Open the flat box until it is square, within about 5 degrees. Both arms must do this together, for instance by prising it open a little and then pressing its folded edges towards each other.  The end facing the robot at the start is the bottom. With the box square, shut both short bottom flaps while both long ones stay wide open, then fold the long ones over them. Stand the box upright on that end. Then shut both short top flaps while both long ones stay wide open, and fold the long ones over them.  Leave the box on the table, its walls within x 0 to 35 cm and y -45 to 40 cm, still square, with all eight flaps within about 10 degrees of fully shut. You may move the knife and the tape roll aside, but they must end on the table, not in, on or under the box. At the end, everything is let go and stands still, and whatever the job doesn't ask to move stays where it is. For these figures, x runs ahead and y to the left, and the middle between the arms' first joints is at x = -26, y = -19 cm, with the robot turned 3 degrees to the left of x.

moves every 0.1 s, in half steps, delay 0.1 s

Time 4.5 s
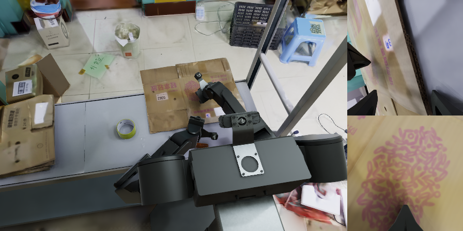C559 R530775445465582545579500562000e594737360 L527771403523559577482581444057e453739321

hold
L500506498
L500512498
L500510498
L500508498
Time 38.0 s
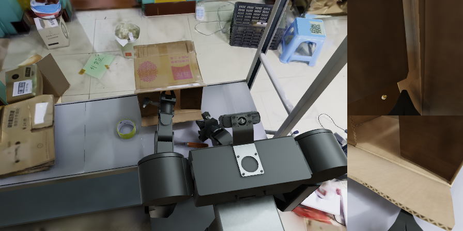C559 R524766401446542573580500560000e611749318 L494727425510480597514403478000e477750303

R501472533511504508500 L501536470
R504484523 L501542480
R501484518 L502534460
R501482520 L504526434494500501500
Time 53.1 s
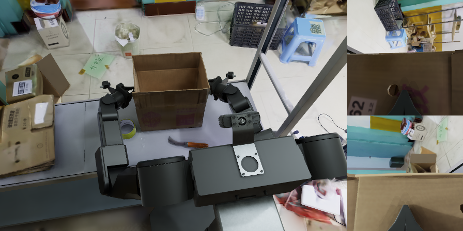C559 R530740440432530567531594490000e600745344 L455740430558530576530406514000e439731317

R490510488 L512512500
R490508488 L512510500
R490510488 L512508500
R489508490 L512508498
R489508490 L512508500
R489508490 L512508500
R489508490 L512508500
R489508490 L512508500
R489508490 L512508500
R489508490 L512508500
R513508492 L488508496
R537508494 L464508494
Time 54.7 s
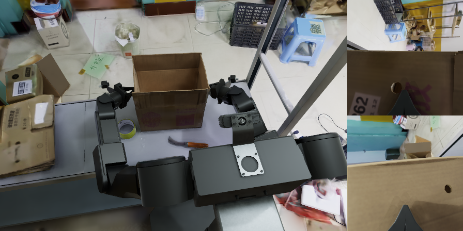C559 R534740433428536559529593479000e603745343 L453737429564530571529405514000e437729319

R510358502497510532500 L475370504526518514500
R497362491494508536500 L479378503524518514500
R486394500502506525500 L498418502517508511500
R482426511513508510500 L514452502509498506500
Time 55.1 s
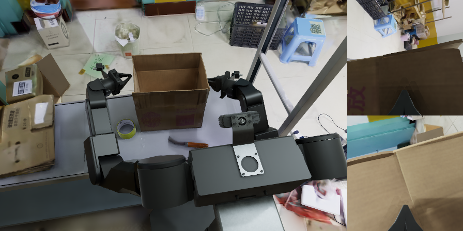C559 R533723430423530557512594467000e597745345 L453717431571524566536407496000e432722323

R478464511508506503500 L533482495498500510500
R476472510506506501500 L535492495491498517500
R474486510 L541496498486500524500
R476496510502504500500 L539496498483502528500
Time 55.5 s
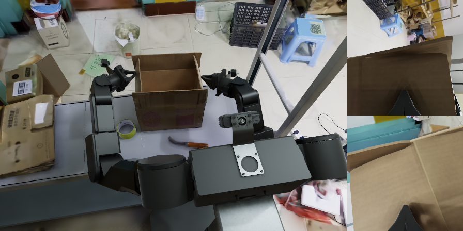C559 R527719430424527559510595469000e591744346 L460716431568534564543410503000e431721326

R488516510498504498500e499498506 L528496500485502528500
R494522511499504496500e510498504 L516504501488500526500
R504514511 L504502499491500517500
R518516515501506496500 L496500497496500512500
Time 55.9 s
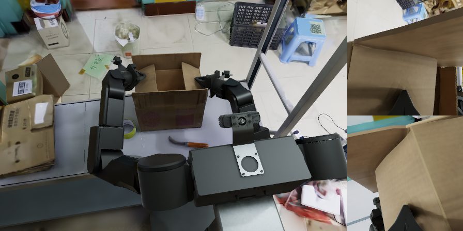C559 R522722429423528558511594468000e589744346 L469721432563553557557419514000e431717331

R520516513501506496500 L488502500498498510500
R519520511499506496500 L488504498496498510500
R518518513499506496500 L484502499496496510500
R518514513500506498500e524498504 L482498501501496506500
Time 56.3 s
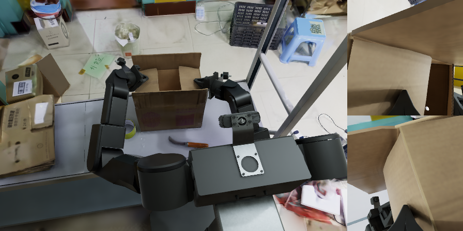C559 R521725429423529557511594468000e590745345 L470725432560559553561423517000e431716332

R518510513502506498500e526498504 L478498501
R522516512501504494500 L476502500
R520514513501506496500 L476508500
R520510513500506498500 L474508498
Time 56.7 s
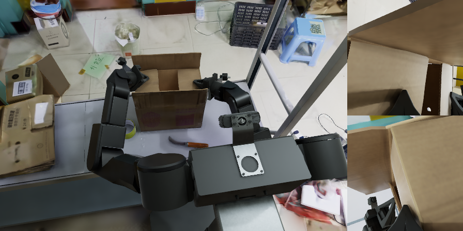C559 R520727429423529557511594468000e592744346 L471725432560560554562423516000e431716333

R522506514501506496500 L474508496
R520502513503506496500 L476506496
R520502513503506496500 L476504496
R522502514500506498500 L476504496
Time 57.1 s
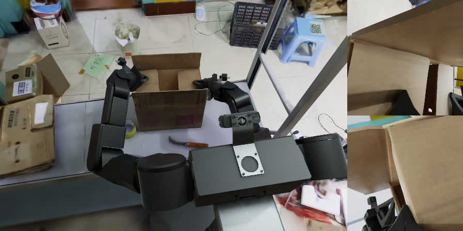C559 R520727429423529557511594468000e592745345 L470726432559560554562423516000e431716333

R522502514500508498500 L480502497
R520500513502506498500 L486498500
R513502508e512498504 L488498500
R509502506 L488498498
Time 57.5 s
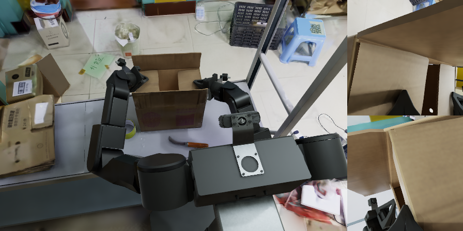C559 R521727430424529559512594469000e593745345 L470726432559560554562424517000e431717332

L492498499
L496500499
hold
hold
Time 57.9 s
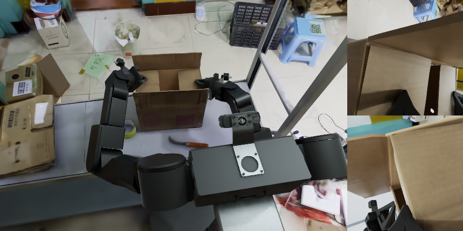C559 R522727431425529559512594469000e594745345 L469726432558560555562424517000e430716332

R495476503508500511500 L511480510510502489500
R491452507517500521500 L519458519520502479500
R517458484512502512500 L516448513516506488500
R536470461508502501500 L516450501509514506500
R546458451512500500500 L514442498510518514500
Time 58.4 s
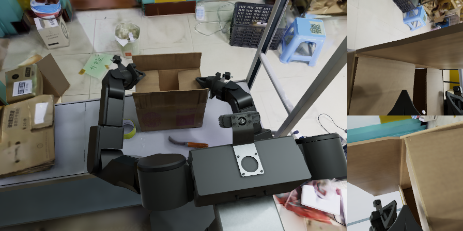C559 R524724430424522561507596474000e595745343 L468720433562552558559419510000e430717331

R554452452515502496500 L510424502514518516500
R553450448517502497500 L500424498513516518500
R545452444517500497500 L500432498512516516500
R534460437515502494500 L506436501512518516500
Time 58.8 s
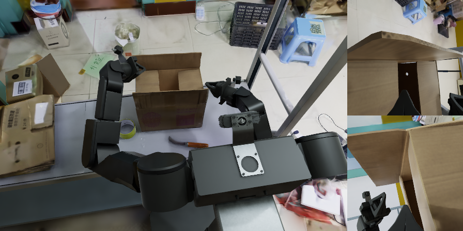C559 R534720420425522563511597478000e603747336 L469710433563555554567425498000e427710335

R523462429517502495500 L507436507511518518500
R514464423517500495500 L505440509512516516500e474438522
R508470422515500492500 L508454528512514516500e481438531
R501468419515500492500 L504476541507514519500
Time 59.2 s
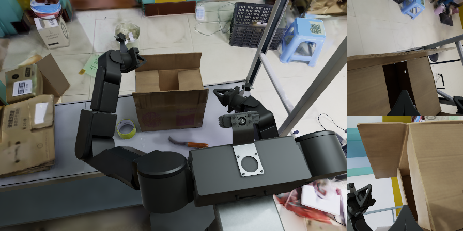C559 R540718409429523566516597484000e609748327 L470699434563558551573434483000e424702339

R497470417515498494500 L512482551506514515500
R477472428515496494500 L521488562506514513500
R459474441515498492500 L537494573506516511500e530452569
R447470449515496496500 L538496569503514509500e530448565
